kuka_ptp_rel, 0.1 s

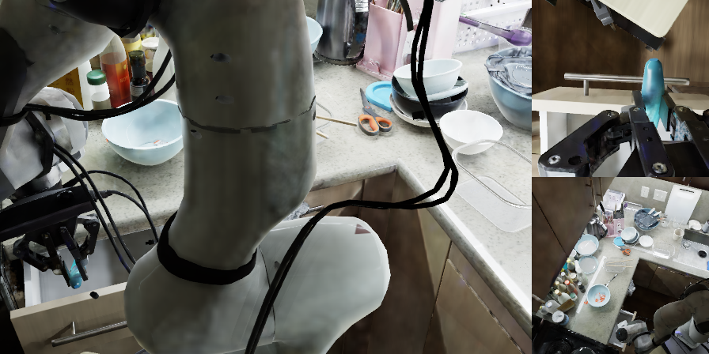R joints 25 8 33 -144 -8 136 35, 206 337 53, -12 -23 -96, -52 84 -14, 20. Camera -387 -75 784, 76 14 -63, 18 -98 0

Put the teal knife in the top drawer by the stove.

PTP_REL {A1 -0.06, A2 0.02, A3 0.06, A4 -0.03, A5 -0.01, A6 0.02, A7 0.01}
GRIP(0.0)
